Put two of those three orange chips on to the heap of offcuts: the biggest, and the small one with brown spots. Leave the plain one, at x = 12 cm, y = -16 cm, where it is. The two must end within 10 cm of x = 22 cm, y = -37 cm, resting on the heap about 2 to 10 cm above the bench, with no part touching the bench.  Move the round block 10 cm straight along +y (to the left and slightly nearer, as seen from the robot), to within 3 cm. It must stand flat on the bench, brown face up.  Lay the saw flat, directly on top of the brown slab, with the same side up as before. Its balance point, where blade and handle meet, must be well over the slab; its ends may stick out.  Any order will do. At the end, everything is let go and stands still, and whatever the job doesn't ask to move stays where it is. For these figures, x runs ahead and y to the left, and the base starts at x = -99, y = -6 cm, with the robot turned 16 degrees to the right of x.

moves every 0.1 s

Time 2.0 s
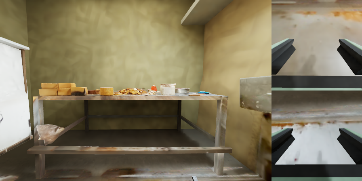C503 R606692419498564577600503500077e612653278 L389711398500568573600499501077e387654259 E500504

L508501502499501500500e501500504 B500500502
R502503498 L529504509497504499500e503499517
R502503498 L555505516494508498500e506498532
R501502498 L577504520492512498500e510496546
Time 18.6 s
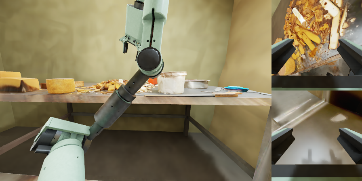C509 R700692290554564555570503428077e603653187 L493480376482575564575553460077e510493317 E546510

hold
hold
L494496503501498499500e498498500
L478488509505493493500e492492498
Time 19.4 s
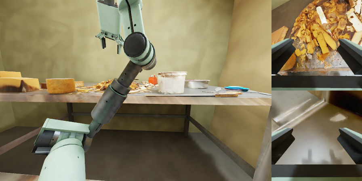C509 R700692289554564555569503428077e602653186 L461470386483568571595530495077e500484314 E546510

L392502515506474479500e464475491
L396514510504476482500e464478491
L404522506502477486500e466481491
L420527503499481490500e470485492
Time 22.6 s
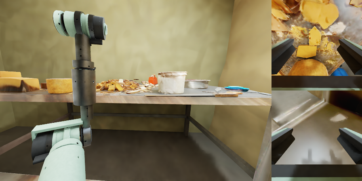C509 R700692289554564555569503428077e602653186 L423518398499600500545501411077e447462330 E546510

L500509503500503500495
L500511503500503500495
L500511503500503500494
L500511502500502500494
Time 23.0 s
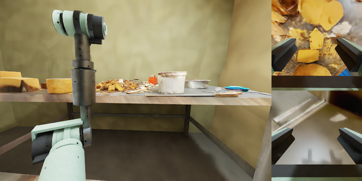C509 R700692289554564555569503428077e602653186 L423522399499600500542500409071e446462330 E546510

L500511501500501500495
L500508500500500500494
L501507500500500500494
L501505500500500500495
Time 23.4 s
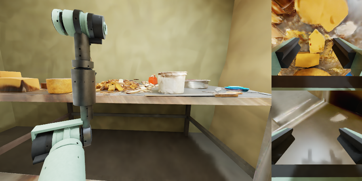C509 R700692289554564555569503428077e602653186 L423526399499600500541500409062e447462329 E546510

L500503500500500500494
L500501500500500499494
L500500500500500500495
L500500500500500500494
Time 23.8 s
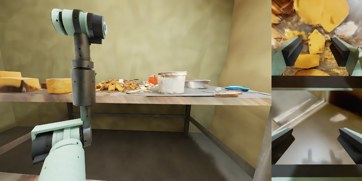C509 R700692289554564555569503428077e602653186 L423526399499600500541500409053e447462329 E546510

L500500500500500500494
L500500500500500500495
L500500500500500500494
L500500500500500500494
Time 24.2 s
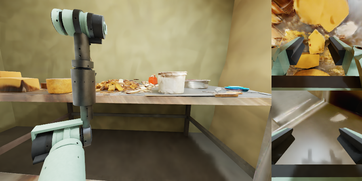C509 R700692289554564555569503428077e602653186 L423526399499600500541500409045e447462329 E546510

L500500500500500500495
L500500500500500500494
L500500500500500500494
L500500500500500500495
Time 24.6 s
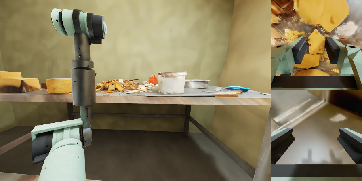C509 R700692289554564555569503428077e602653186 L423526399499600500541500409037e447462329 E546510

L500500500500500500494
L500500500500500500494
L500500500500500500494
L500500500500500500494
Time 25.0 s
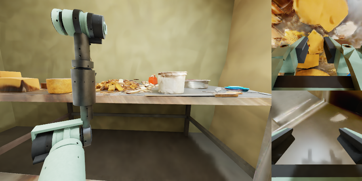C509 R700692289554564555569503428077e602653186 L423526399499600500541500409029e447462329 E546510

L500500500500500500494
L500500500500500500494
L500500501500500500494
L500500501500500500495
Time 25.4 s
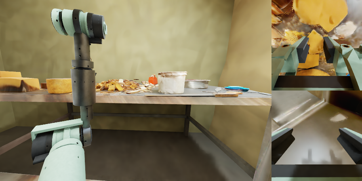C509 R700692289554564555569503428077e602653186 L423526399499600500540500409028e447462329 E546510

L500500500500500500495
L500498500500500500507
L500496500
L500492500
L500489500
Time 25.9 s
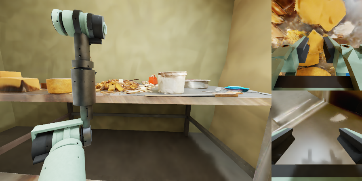C509 R700692289554564555569503428077e602653186 L423524399499600500541500409028e446462329 E546510

L500489499
L500490499
L500489500
L500489500
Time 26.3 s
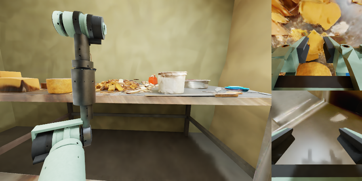C509 R700692289554564555569503428077e602653186 L423520399499600500541500409028e446462331 E546510

L500489499
L500489499
L500494500
hold
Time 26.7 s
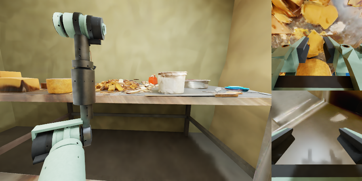C509 R700692289554564555569503428077e602653186 L423516399499600500541500409028e445463332 E546510

hold
hold
L504498505501500500500e500500502
L514494519503500502500e501501509
L527490535505501503500e503502519
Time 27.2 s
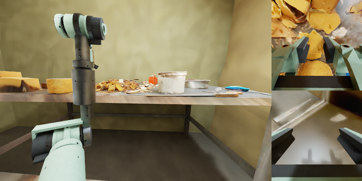C509 R700692289554564555569503428077e602653186 L425515402498600502541502409028e445463333 E546510

L539488545506501502500e505503528
L549487549507501500500e505505532
L555488547507501498500e505506532
L553490539507501497500e505506528
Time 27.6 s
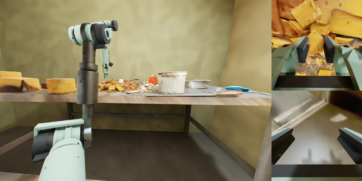C509 R700692289554564555569503428077e602653186 L448509424499599514541513410028e447465347 E546510

L544493529505501496500e505506522
L526496516503500497500e503504514
L510499506e501502506
L502499501
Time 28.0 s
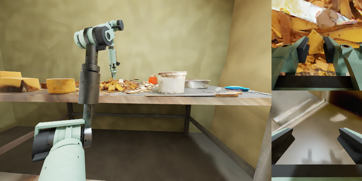C509 R700692289554564555569503428077e602653186 L458507431502598518541515410028e448466352 E546510

hold
hold
hold
L500504500
L501507500
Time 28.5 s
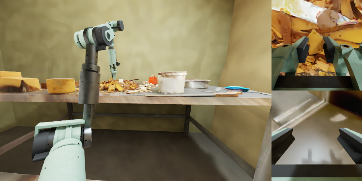C509 R700692289554564555569503428077e602653186 L458508431502598518541515410028e448466352 E546510

L502507500
L502507500
L501504500
L500503500
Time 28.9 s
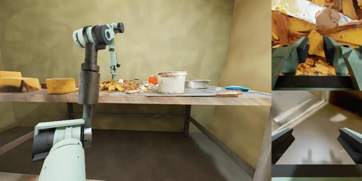C509 R700692289554564555569503428077e602653186 L458511431502598518541515410028e448465350 E546510

L500503500499500500500
L500502500499500500515
L500501500500501500515
L500500500500501500512
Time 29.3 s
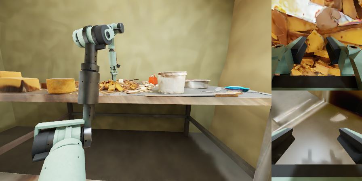C509 R700692289554564555569503428077e602653186 L458511431502598517541515410039e448465350 E546510

hold
hold
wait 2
L500496500
L500491500
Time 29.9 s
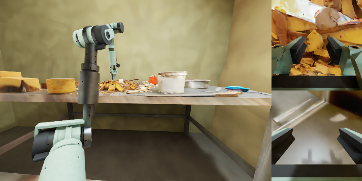C509 R700692289554564555569503428077e602653186 L458510431502599517541515410041e448466351 E546510

L500490500500500500518
L500491500500500500518
L500490500500500500528
L500490500500500500518
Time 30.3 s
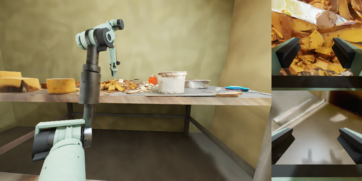C509 R700692289554564555569503428077e602653186 L458505431502599517540515410066e448467354 E546510

L500495500500500500512
hold
hold
hold
L496501496499497500500e500499497
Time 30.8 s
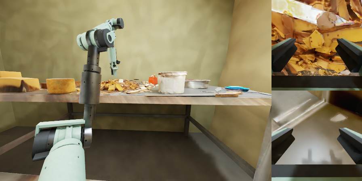C509 R700692289554564555569503428077e602653186 L458505431502599517541515410072e449467354 E546510

L487505487498490501500e499496487
L475511474496482502500e497492474
L466514462494477501500e495491464
L460519453493472499500e493491458
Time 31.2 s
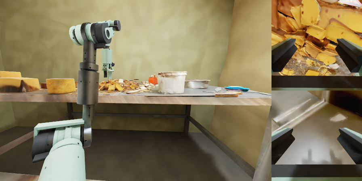C509 R700692289554564555569503428077e602653186 L446510418496600509566509425072e448464344 E546510

L461522449494471498500e493493454
L466523449494473497500e493495456
L474520458495478497500e494497465
L485512475498487498500e496499479
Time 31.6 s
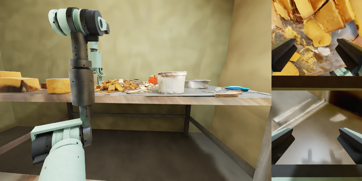C509 R700692289554564555569503428077e602653186 L434519399498600500588502453072e445462329 E546510

L495504489499495499500e499500490
L499500498
hold
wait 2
L502504500501499500500
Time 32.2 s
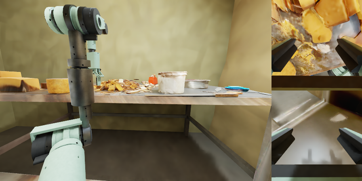C509 R700692289554564555569503428077e602653186 L433520398499600500590501455072e445462326 E546510

L503509500501497500500
L503510500500496500500
L503510501500496500500
L502510501
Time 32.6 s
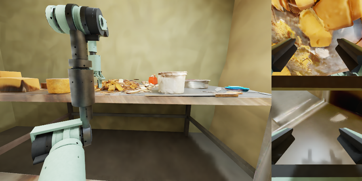C509 R700692289554564555569503428077e602653186 L434524398499600501592501460072e447462325 E546510

L500509500
L500506500
L500505500
L500506500500499500500
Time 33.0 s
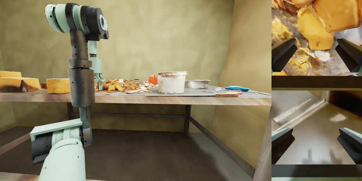C509 R700692289554564555569503428077e602653186 L434527398499600501592501461072e448462324 E546510

L500505500
L500503500
L500501500500500500495
L500500500500500499495
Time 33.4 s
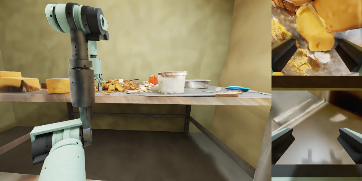C509 R700692289554564555569503428077e602653186 L434528398499600501592501461071e448462324 E546510

L500500500500500500495
L500500500500500500495
L500500500500500500495
L500500500500500500495
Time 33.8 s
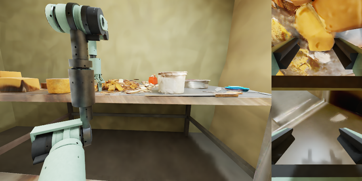C509 R700692289554564555569503428077e602653186 L434528398499600501592501461063e448462324 E546510

L500500500500500500495
L500500500500500500495
L500500500500500500495
L500500500500500500495
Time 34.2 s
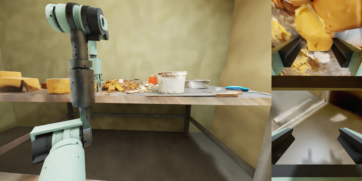C509 R700692289554564555569503428077e602653186 L434528398499600501592501461058e448462324 E546510

L500500500500500500495
L500500500500500500495
L500500500500500500495
L499498499500500500509
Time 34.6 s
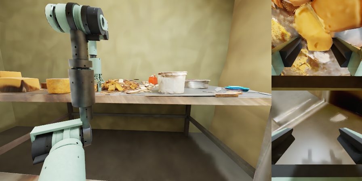C509 R700692289554564555569503428077e602653186 L435528398500600501592501461057e448462324 E546510

L498496497
L497493496
L497491495
L498490497
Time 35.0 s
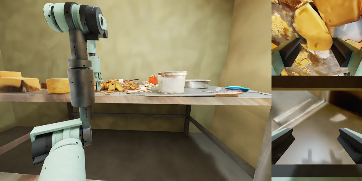C509 R700692289554564555569503428077e602653186 L433525396499600500592501461057e447462323 E546510

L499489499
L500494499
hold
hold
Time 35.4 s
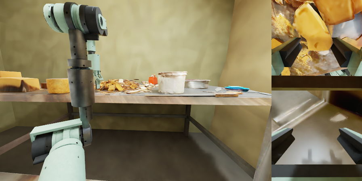C509 R700692289554564555569503428077e602653186 L433523396499600500592501461057e446462323 E546510

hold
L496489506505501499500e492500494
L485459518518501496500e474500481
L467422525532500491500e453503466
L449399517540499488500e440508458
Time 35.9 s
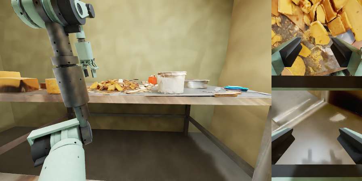C509 R700692289554564555569503428077e602653186 L424500403508594533592506462057e434463314 E546510

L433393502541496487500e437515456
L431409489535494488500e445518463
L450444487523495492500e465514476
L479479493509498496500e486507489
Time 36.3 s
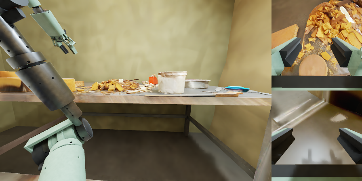C509 R700692289554564555569503428077e602653186 L401469400515571569596508471057e415469301 E546510

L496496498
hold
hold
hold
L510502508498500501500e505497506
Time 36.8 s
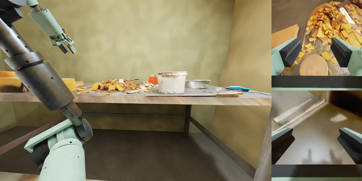C509 R700692289554564555569503428077e602653186 L400468400515570570596507472057e415468303 E546510

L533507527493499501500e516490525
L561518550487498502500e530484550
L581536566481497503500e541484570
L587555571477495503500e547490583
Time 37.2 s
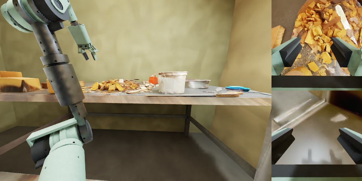C509 R700692289554564555569503428077e602653186 L428479423511584554597503475057e427463323 E546510

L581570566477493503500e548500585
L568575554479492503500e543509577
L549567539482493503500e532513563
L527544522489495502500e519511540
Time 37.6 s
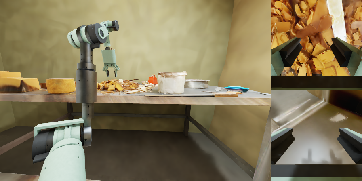C509 R700692288554564555569503428077e602653186 L453506443504596529599500485057e442466352 E546510

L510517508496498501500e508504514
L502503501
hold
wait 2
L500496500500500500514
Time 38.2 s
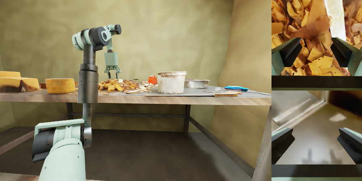C509 R700692289554564555569503428077e602653186 L454509444503596527599500486057e444467355 E546510

L499493500500500500514
L500492501500500500516
L500492500500500500509
L500495500500500500505
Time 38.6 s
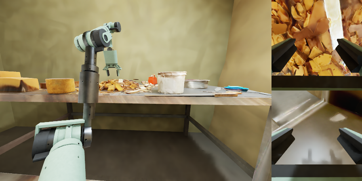C509 R700692289554564555569503428077e602653186 L454505444504596528599500487073e444467357 E546510

hold
hold
hold
L499499495e501498494
L495494481501500502500e502493478
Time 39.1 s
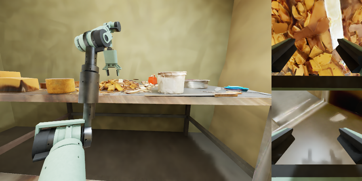C509 R700692289554564555569503428077e602653186 L454505443503596527599500487073e445467357 E546510

L489489463502498504500e502487456
L482486447503496504500e502486437
L476489436503495503500e502489425
L471495430503493500500e501495419
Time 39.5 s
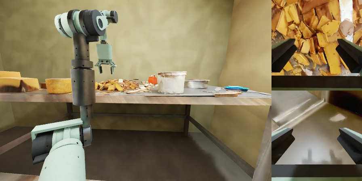C509 R700692289554564555569503428077e602653186 L447501423496595530599506492073e446462333 E546510

L470501431504492498500e501502420
L474507438503492496500e500508428
L480509451503493496500e500510445
L489506471502496497500e500507466
